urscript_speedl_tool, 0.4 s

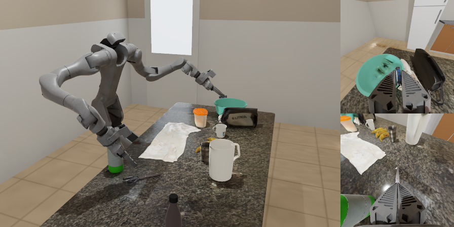R -175 741 1309, 52 82 23, 40 0 -92, 0. L 390 651 2176, 78 63 -2, -1 -1 -100, 17. Camera 829, 0 34 94, 100 0 0

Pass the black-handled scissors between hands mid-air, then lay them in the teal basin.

speedl(in_tool([-0.001, 0.000, 0.001, 0.00, 0.00, 0.00]), a=5) # right
rq_move(255) # right
speedl(in_tool([0.019, -0.086, 0.111, 0.22, -0.15, -0.16]), a=5) # left
rq_move(226) # left
